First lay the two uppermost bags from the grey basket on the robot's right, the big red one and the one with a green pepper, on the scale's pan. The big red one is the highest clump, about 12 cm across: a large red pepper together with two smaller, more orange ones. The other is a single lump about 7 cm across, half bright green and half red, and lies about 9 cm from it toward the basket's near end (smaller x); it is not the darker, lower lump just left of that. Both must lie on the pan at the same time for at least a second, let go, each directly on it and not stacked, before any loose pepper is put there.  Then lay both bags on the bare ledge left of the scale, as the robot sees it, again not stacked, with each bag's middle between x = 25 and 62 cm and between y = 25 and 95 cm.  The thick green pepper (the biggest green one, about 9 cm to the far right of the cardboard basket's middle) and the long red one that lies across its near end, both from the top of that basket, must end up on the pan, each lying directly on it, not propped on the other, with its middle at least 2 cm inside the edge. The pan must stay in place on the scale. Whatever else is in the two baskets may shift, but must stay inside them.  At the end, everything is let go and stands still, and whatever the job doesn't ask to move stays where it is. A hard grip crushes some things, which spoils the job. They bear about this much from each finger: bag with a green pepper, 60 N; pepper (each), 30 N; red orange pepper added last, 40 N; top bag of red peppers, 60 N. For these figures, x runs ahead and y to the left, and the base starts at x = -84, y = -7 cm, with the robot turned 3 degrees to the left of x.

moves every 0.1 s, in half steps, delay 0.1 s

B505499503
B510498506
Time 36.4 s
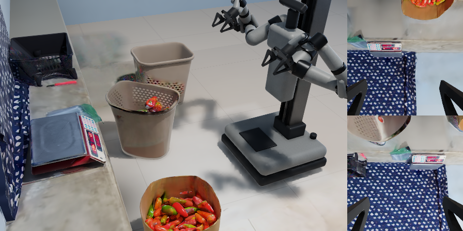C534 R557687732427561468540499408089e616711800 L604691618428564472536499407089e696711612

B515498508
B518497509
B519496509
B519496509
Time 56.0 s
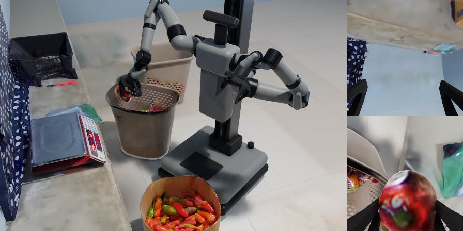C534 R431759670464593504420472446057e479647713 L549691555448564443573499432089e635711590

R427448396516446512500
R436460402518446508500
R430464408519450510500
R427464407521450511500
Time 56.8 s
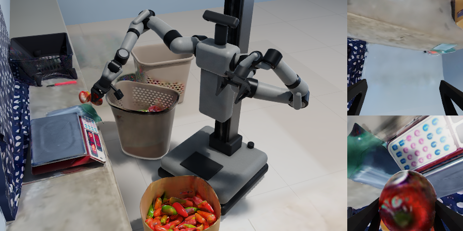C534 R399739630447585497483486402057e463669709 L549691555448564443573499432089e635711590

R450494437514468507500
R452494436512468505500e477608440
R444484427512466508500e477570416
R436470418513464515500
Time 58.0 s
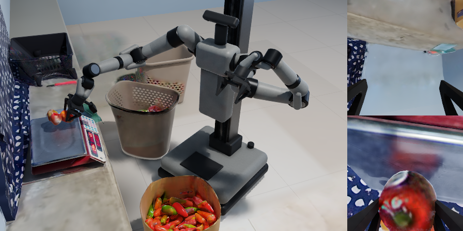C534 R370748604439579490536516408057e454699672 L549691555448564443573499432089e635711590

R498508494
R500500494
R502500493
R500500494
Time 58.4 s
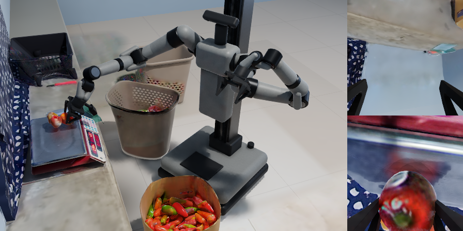C534 R370750603439578490536516408057e454700672 L549691555448564443573499432089e635711590

R500500494
R502500493
R502500496
R502500496
hold
R502500499500498500533
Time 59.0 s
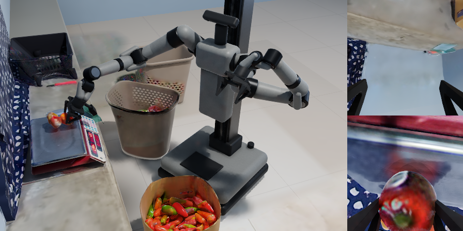C534 R370750603438578490536516408057e454700672 L549691555448564443573499432089e635711590

R503500497500498500533
R500498500501500502521
hold
R507490505
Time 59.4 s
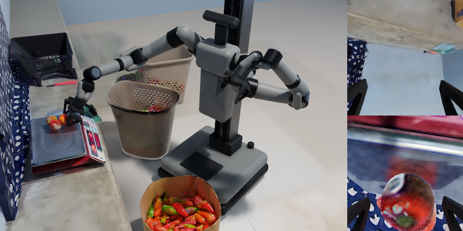C534 R370750602439578489537516408088e454700672 L549691555448564443573499432089e635711590

R512482505
R526462512
R537448521
R538446528499506496500
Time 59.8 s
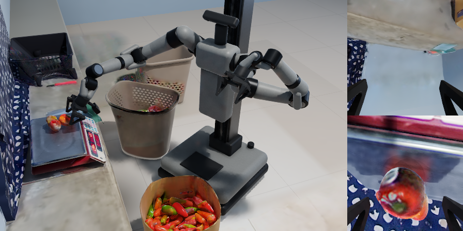C534 R376745601438578488538516409088e454700677 L549691555448564443573499432089e635711590

R536456538496510493500
R540478558492522485500
R548496570490530477500
R545512585491538471500e514492583
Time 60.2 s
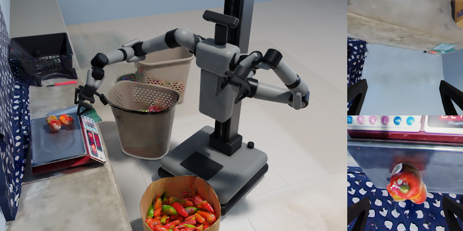C534 R386737607445583488530506405088e455696689 L549691555448564443573499432089e635711590

R545520591489542470500e520484586
R549536590489544470500
R549544593492546470500
R543538585493544474500
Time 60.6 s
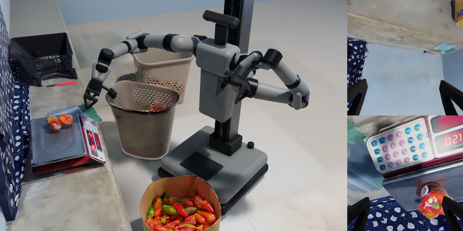C534 R396740622462592492499491400088e458690704 L549691555448564443573499432089e635711590

R523524560501528486500
R524520561501528486500
R538528568493542480500
R542524581494550478500
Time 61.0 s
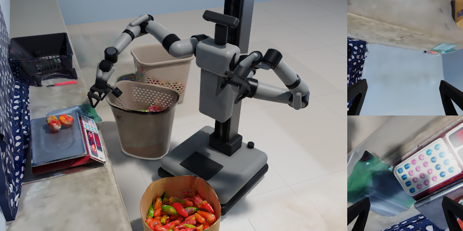C534 R404748635476597495471488405088e462669709 L549691555448564443573499432089e635711590

R535512570494550481500
R537514569494550481500
R541520571494550481500
R541522571497552481500
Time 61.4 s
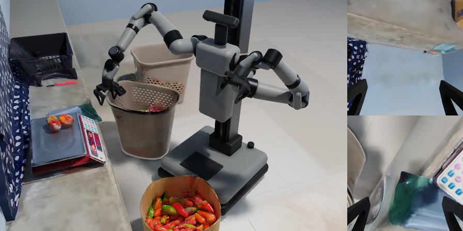C534 R414755650492600496437492423088e468656709 L549691555448564443573499432089e635711590

R539522569498552483500
R541524568498552483500
R544524571501552483500e516474494
R541524571502552485500e513478494
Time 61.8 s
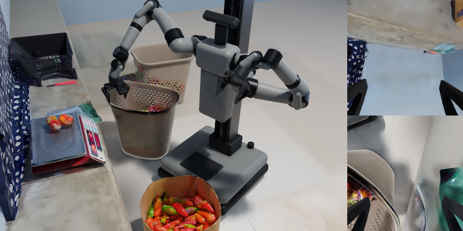C534 R424761665505600495412502452088e472652710 L549691555448564443573499432089e635711590

R543528579505554485500
R550534581505554482500
R542526578507554483500
R542526578508554485500
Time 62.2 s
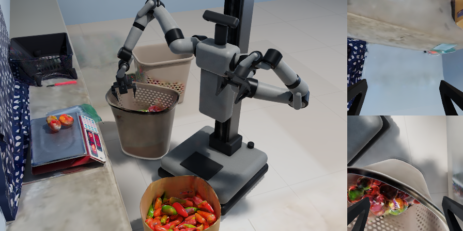C534 R434768680517598493402516488088e474649710 L549691555448564443573499432089e635711590

R543528579511554485500
R546530580511554485500
R547530581512554484500
R550532581512552484500
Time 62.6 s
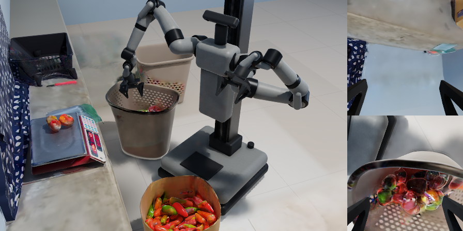C534 R444774695526596491408527528088e474650710 L549691555448564443573499432089e635711590

R553534581512552484500
R557538580514552482500e481524493
R558542582517552483500e478532493
R561544585517552483500
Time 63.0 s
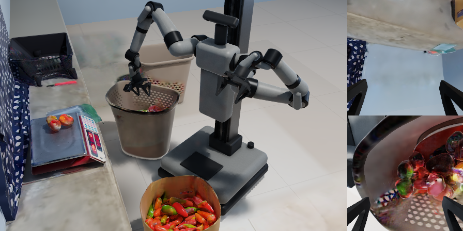C534 R456782712534593488430534562088e472655710 L549691555448564443573499432089e635711590

R564550588518550484500
R576560580518548481500
R567566553514536485500
R556568531509522489500
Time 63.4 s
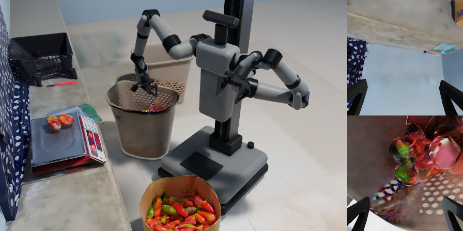C534 R468793729540591487459531586088e468665712 L549691555448564443573499432089e635711590

R536554508502510496500
R523542499
R505522496
R493508498
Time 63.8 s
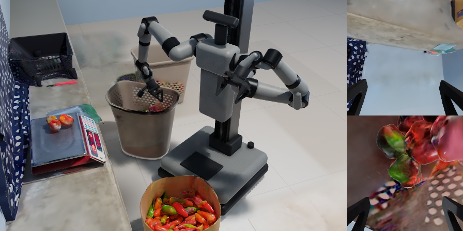C534 R477802731544589486467531589088e467675713 L549691555448564443573499432089e635711590

R492502499
R491502502
R491502502
R494500500
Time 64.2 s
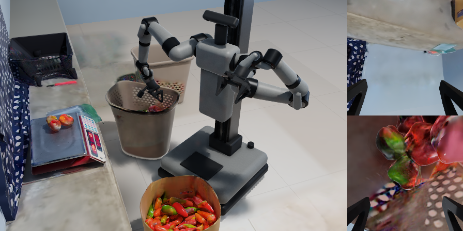C534 R476803731543589486467530589088e467675714 L549691555448564443573499432089e635711590

hold
hold
R506510500
R516518497501500502500
R536542495
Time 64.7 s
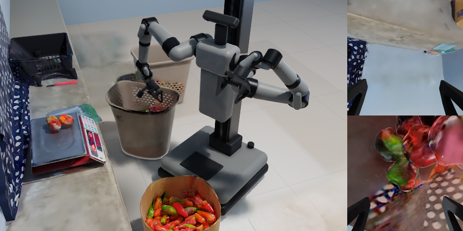C534 R476804731541590486466530589088e467677714 L549691555448564443573499432089e635711590

R550558493502502499500
R559574488
R553580488
R539566487
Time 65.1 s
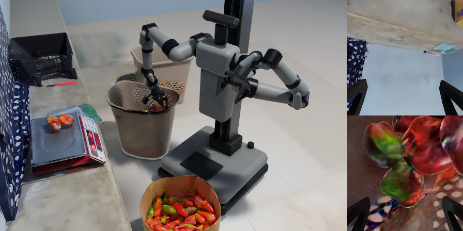C534 R484816730541590487467528590088e467686716 L549691555448564443573499432089e635711590

R528548486
R516532494
R509524498
R505512496500500500494
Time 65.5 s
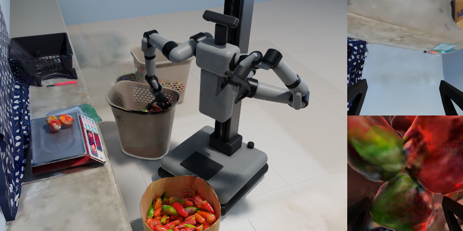C534 R489825728542590486467529590088e468695717 L549691555448564443573499432089e635711590

R502504496499500498494
R499500498500500500488
R500500500500500500488
R502500499499500498488
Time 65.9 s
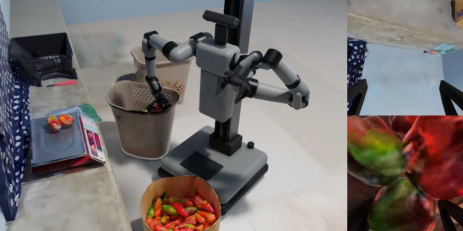C534 R489826728542590486467529590075e468696717 L549691555448564443573499432089e635711590

R500500500500500500488
R501500502500500500488
R502500499500500500488
R500500500500500500494
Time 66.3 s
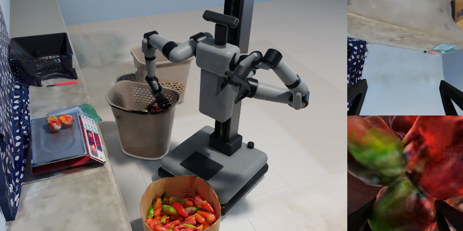C534 R490826728542590486468529590066e468696717 L549691555448564443573499432089e635711590

R500500500500500500494
R502500499500500500494
R502500499500500500504
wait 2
R498488501
R498476501
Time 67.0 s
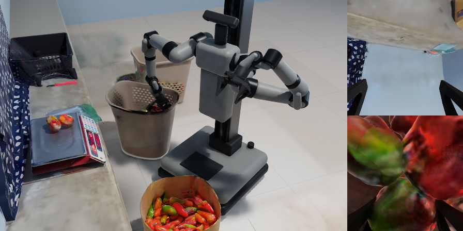C534 R490826728542590486468529590066e468695717 L549691555448564443573499432089e635711590

R500450500
R495430504
R492404507
R488388505
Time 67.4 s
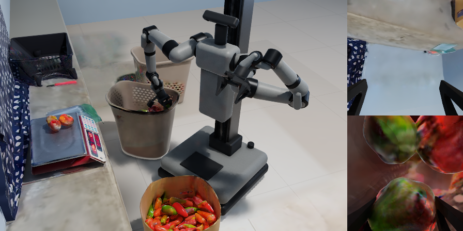C534 R491815727543589486468529590066e468686716 L549691555448564443573499432089e635711590

R488380505
R487380503
R490394504
R493408504e517416461
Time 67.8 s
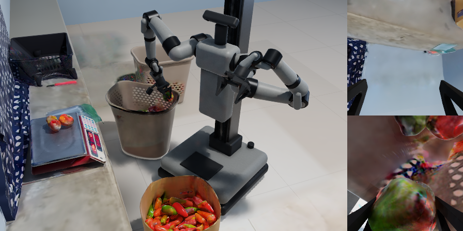C534 R490793727541590486468529590066e469665711 L549691555448564443573499432089e635711590

R500434506e511442467
R504456507
R500478506
R504490499
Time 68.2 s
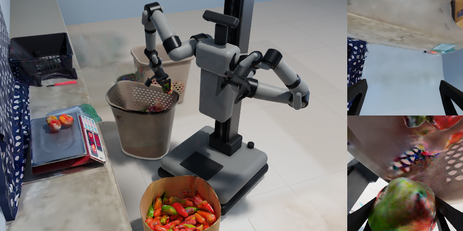C534 R489782728541590487468528590066e472654707 L549691555448564443573499432089e635711590

R504496499
R503496500
R503496500
R503496500
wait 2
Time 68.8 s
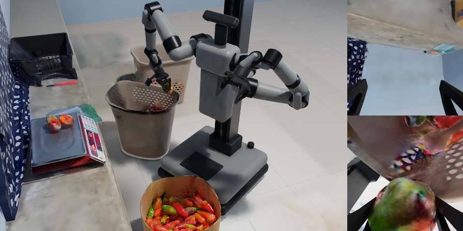C534 R489781728541590486468528590066e472653706 L549691555448564443573499432089e635711590

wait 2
B503499506
B504499512
B506498517
B506498519
B507498519
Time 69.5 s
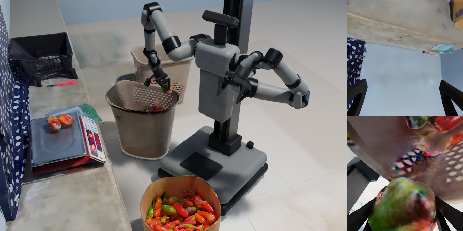C534 R488781726542590487466529590066e470653704 L551691554449564442574499433089e635711591

B507498518
B507498518
B507498518
B507498519
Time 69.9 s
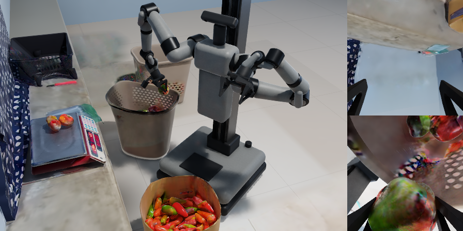C534 R483781723542590489462529588066e467653700 L553691554451564440577499436089e636711594

B507498519
B507498519
B506498518
B506498518
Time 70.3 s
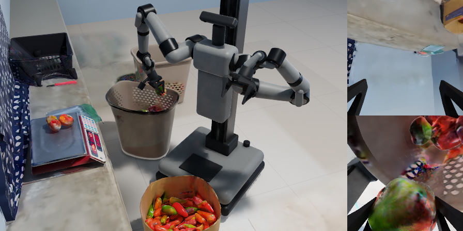C534 R479781719542590490459529587066e464653696 L556691553454564438580499439089e637711596

B507498518
B507498519
B507498519
B507498519
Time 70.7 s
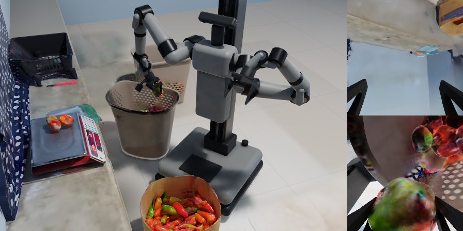C534 R475781715543590492455529585066e461653691 L558691552456564436582499443089e638711599

B507498518
B507498518
B507498518
B507498519
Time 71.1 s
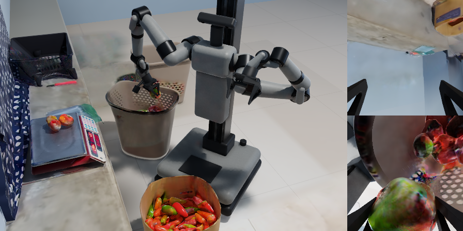C534 R471781711543590494452529583066e458653687 L561691552459564435584499446089e639711601

B507498519
B507498519
B507498519
B507498518
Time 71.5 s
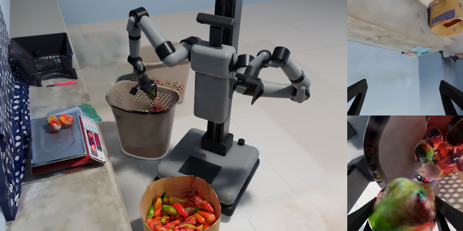C534 R468781707543590496449529581066e455653682 L564691551462564433586499449089e640711604

B507498518
B507498518
B507498519
B507498519
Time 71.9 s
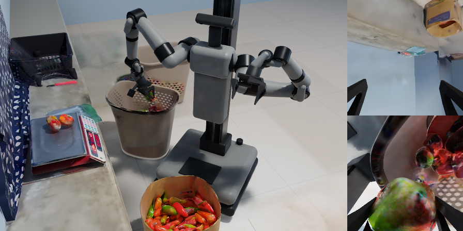C534 R464781703543590497446529579066e453653677 L567691551464564432588499453089e640711607

B507498519
B507497519
B507497518
B505498513
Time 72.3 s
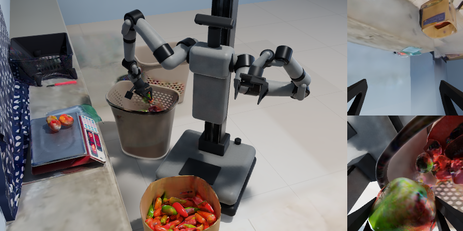C534 R461781698544590499442529577066e451653673 L569691551467564430590499457089e641711609

B504499507
hold
hold
hold
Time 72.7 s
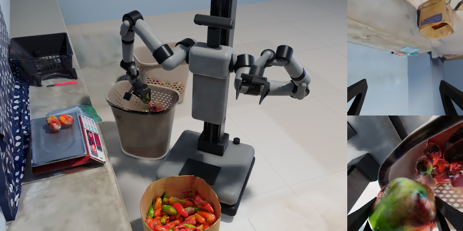C534 R460781696544590500441529575066e450653670 L571691551469564430591499458089e641711611

hold
R493498488500498500500
R485494476497498499500
R465486448490486502500
R451480430484476504500
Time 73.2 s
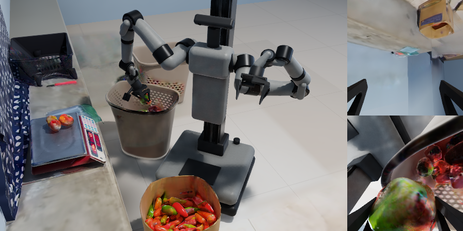C534 R458780693544590500439530574066e450652670 L571691551469564430591499458089e641711611

R441476416475464508500
R441472416472458510500
R443470417471454512500
R443472416469452513500e517472489
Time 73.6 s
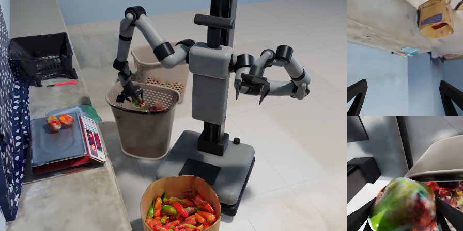C534 R447775677541591497422537550066e453646669 L571691551469564430591499458089e641711611

R448470422471452514500e514474487
R450470428474452515500
R455470430476452515500
R452468423475452517500
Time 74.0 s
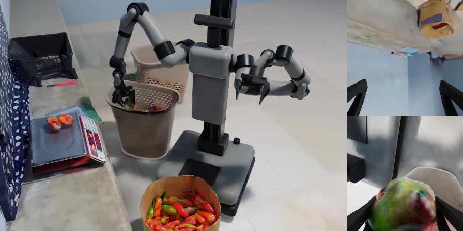C534 R437769662534594493407534513066e456641668 L571691551469564430591499458089e641711611

R452468423475452517500
R453468424477450518500
R454466422478450520500
R452466423479452522500
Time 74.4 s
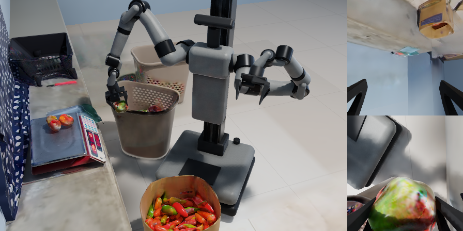C534 R428762647526596489406522475066e458638668 L571691551469564430591499458089e641711611

R450466423482452525500
R448466422483452527500
R451466421485450526500
R451466419485450526500
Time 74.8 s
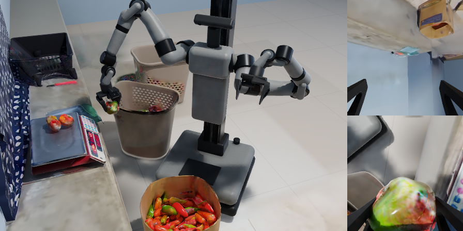C534 R418755634513598486419503442066e459637668 L571691551469564430591499458089e641711611

R452466418487452527500
R452468418488452529500e490504482
R454470417491452530500e487506479
R456474425497454529500
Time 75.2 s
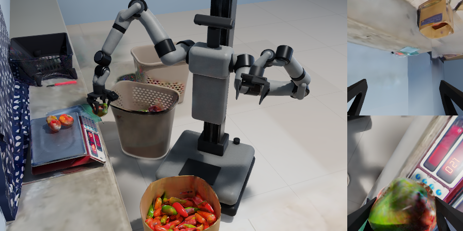C534 R409748617498598482445484418066e457638666 L571691551469564430591499458089e641711611

R452474427500456530500
R451472421498456531500
R454476422501456532500
R454480422503458533500
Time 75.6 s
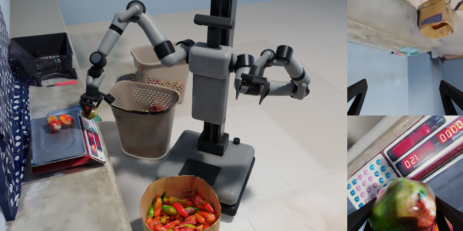C534 R398742602481596480480477405066e454640662 L571691551469564430591499458089e641711611

R453482420505460533500
R448484424508462536500
R447492427511462537500
R449496430514464538500
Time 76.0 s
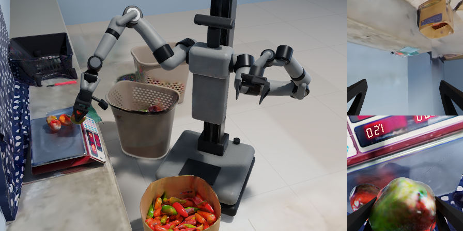C534 R389737585463590477515481403066e450645657 L571691551469564430591499458089e641711611

R448506433517468536500
R447510431518470538500
R454524443518476533500
R464536455517480530500
